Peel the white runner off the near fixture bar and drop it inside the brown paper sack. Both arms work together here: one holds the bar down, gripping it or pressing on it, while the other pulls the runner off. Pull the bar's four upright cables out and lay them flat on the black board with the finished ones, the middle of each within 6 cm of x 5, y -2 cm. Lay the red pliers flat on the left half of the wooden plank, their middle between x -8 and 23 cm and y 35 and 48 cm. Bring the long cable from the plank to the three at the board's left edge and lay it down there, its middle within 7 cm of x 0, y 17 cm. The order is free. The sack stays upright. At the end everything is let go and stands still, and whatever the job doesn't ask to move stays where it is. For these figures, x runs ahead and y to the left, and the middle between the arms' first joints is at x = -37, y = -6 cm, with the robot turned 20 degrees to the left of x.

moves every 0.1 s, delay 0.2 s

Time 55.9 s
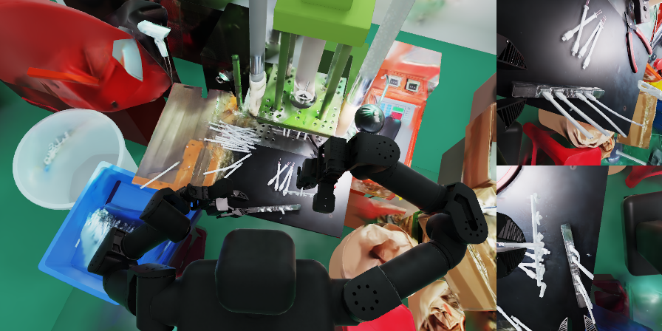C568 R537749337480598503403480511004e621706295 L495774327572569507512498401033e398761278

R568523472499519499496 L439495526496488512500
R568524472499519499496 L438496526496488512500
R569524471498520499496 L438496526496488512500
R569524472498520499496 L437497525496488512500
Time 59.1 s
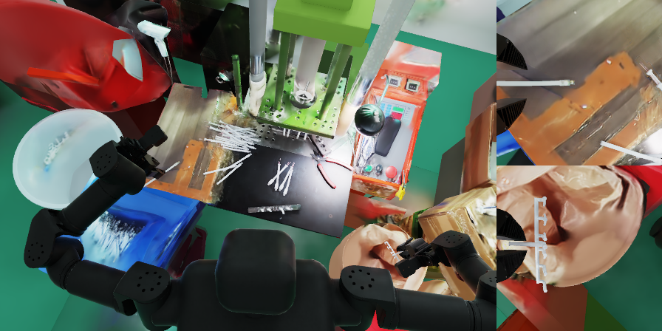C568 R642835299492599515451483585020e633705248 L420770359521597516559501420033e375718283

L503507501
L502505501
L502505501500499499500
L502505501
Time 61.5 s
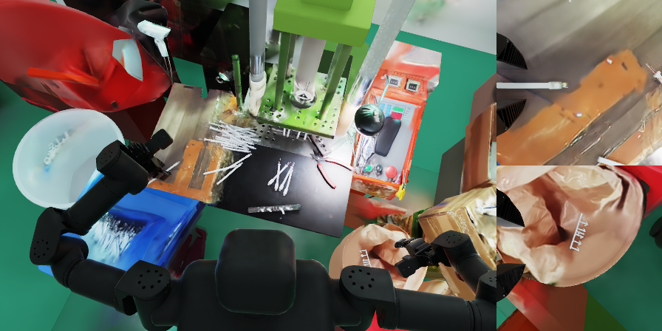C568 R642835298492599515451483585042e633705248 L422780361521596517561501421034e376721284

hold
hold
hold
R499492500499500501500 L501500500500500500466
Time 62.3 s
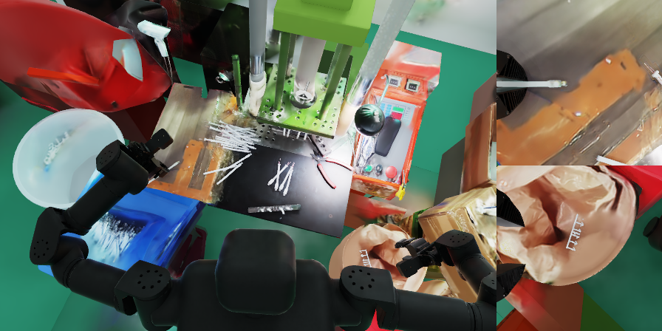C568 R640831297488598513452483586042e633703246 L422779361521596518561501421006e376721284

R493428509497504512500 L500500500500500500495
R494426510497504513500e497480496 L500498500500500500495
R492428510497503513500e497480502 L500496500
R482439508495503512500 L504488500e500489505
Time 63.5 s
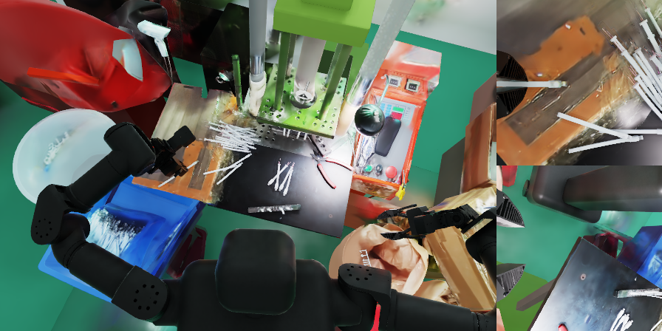C568 R602773310434575503481480596042e631688242 L440773359521597515559500419006e382709296

R427483513494503518500 L572498504e543481540
R427482514494503518500 L564500504500502501495
R428483514494503518500 L558502504
R436484512495502516500 L546508502
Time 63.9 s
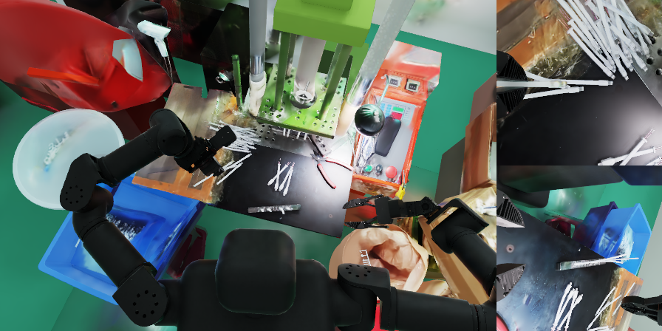C568 R569766318415553502493485599042e632692248 L474772359522596514557499418006e399702314

R445487509495502513500 L533512502
R462490507497502509500 L516516501e513499506
R476492504499501506500 L507519500e505501503
R490496503 L500514501
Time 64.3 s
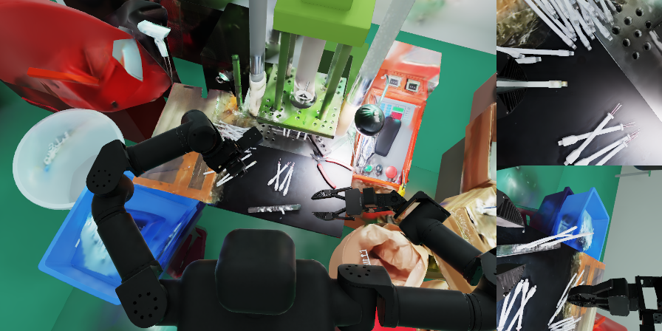C568 R544761324406534503500491600042e633701255 L492775359522596515556500417006e412701322

R497498501 L501509499
L501504499
hold
hold
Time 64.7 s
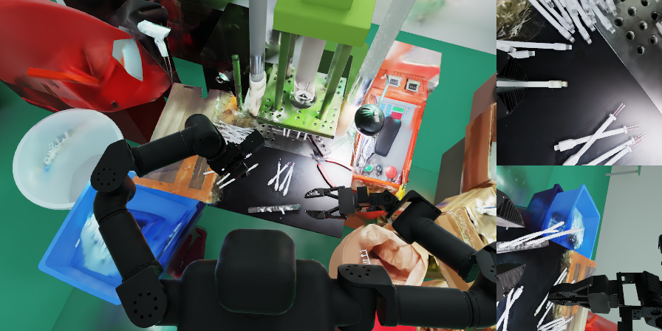C568 R540760325405530504501492600042e633703257 L492780359522597515556500417005e413702322

hold
R498501499501499501487 L500500500500501500533
R497502498503498503487 L500500500500501500533
R493505496507497505490 L500496500501501499527
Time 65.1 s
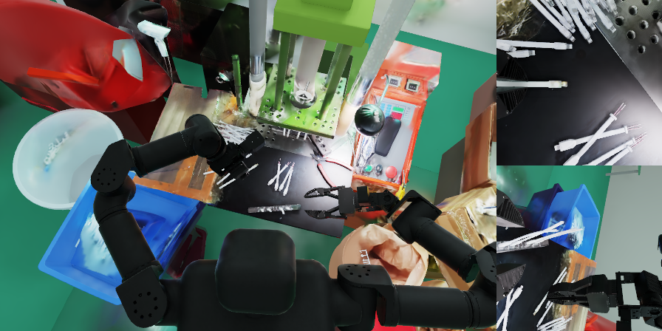C568 R540759325405530504501491600040e633704257 L492780359522597514556500417008e413702322

R491509493509496507500 L501492500501501499511
R488509492509495507500 L501487493502504495500
R487510493508496506500 L502483487503508492500
R486507495505497505500 L503485472505514486500e459510474
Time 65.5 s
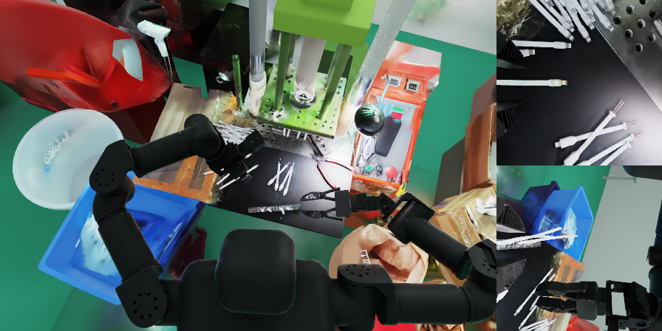C568 R537760324403523502498481598029e633709260 L493779359523596515555500417036e412702322

R486507496502498503500 L506488460507518481500e448520462
R487505498 L506494449508521477500
R489504498 L507498443509523475500
R492502498 L506503446507519480500
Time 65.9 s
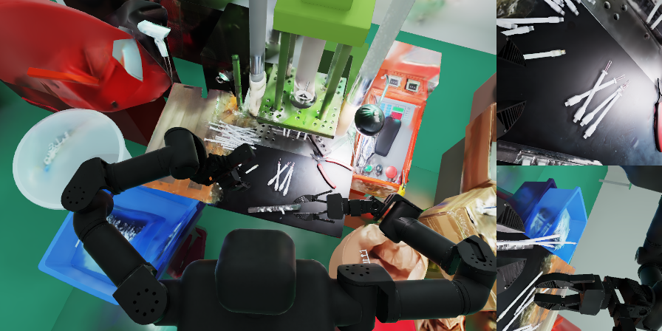C568 R531763323401517500495472596029e632716264 L494773349544589515539496408037e397706313

R494501498 L507507453505516484500
R497501498 L508512470503511489500
R499500499 L507517481500506494500
R500501499 L507516491500503497500
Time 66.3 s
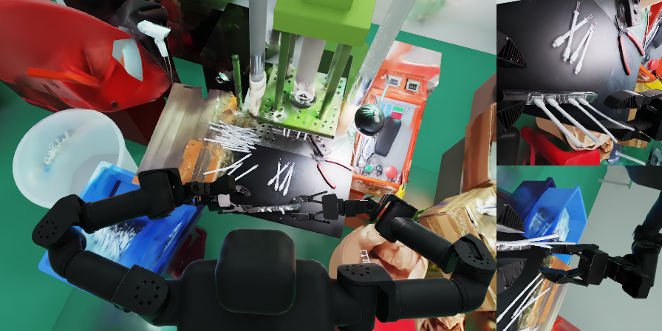C568 R528764322401516500495472596029e631718265 L497772330573568508510501400037e378715290

L505516497
L504511500
L503507500
L501504500
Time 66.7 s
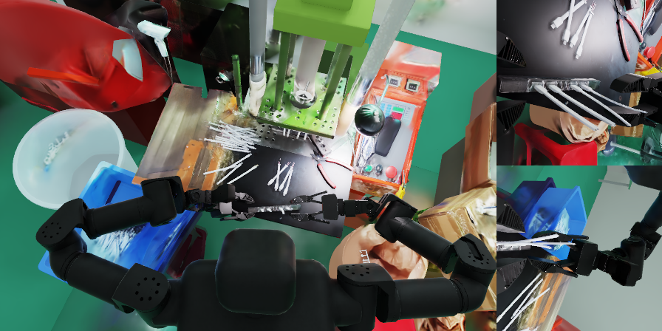C568 R528764322401516500495472596029e631718265 L500778326577564504505500400037e378719288

L500502500
L499501500
hold
R500500499500500499471 L499501500500500501462
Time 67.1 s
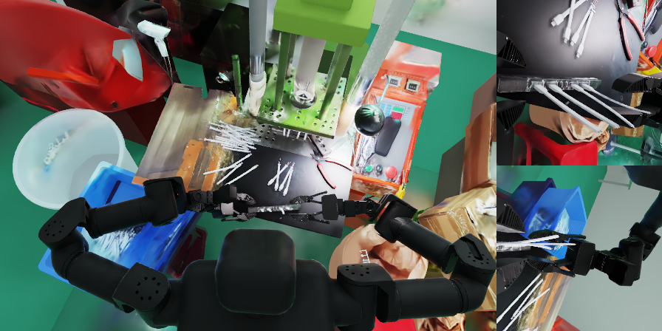C568 R528764322401516499495472596029e631718265 L501779326577564504505500400037e379720289

R500500499500500499471 L499501501500499501462
R500499500500500500480 L500500501500499500472
L500499500500500500483
L500499500500500500483
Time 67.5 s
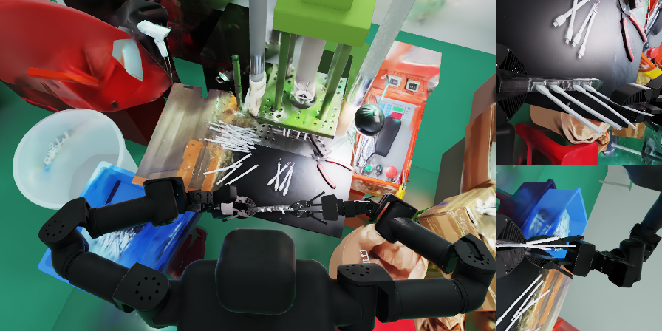C568 R528764322401517499494472596002e631718265 L501780326577564504505500400017e379720289

R500499500 L500500500500500500483
R500494498
R500489497
R501483500503499496498
R501479503506497492498
R501480512512493485498
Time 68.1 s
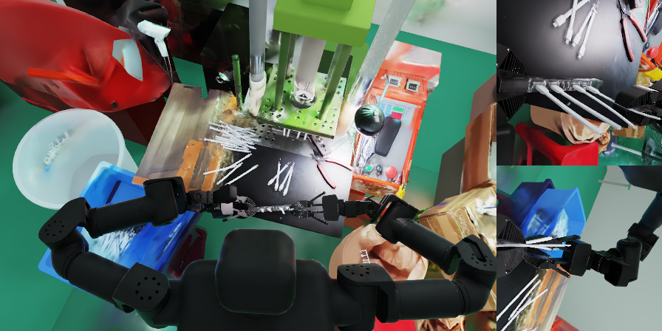C568 R528762321401517499495472596002e632716264 L501780326577564504505500400017e379720289

R502486518517491480498
R503494525521489476498
R503504526522488474498
R502509528523488474498
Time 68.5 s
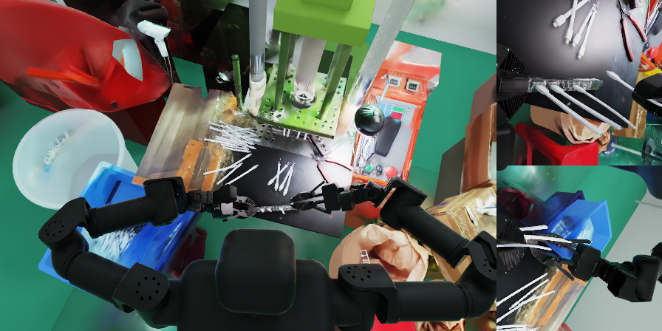C568 R529757326410543494475460588002e632711264 L501780326577564504505500400017e379720289

R503513527523488474498
R503515525522488474498
R503516525522488474498
R502516524521488474498e482522531
